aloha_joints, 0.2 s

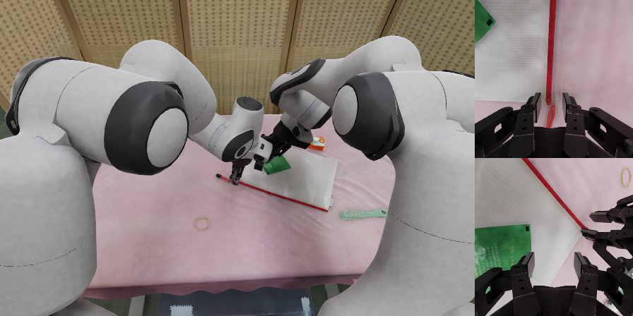R joints -1 33 5 -108 37 124 93, 573 -107 66, -20 53 -83, -29 78 56, 50. L joints -21 27 -8 -122 14 147 24, 503 -17 40, 2 7 -100, -95 31 0, 28. Camera -56 7 795, 65 -2 -76, -1 -100 3
[-0.366, 0.475, -0.131, -2.121, 0.238, 2.561, 0.417, 0.33, -0.017, 0.576, 0.087, -1.888, 0.638, 2.165, 1.621, 0.59]

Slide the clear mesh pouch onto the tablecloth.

[-0.366, 0.506, -0.121, -2.113, 0.245, 2.595, 0.412, 0.33, -0.017, 0.576, 0.087, -1.888, 0.638, 2.165, 1.621, 0.59]
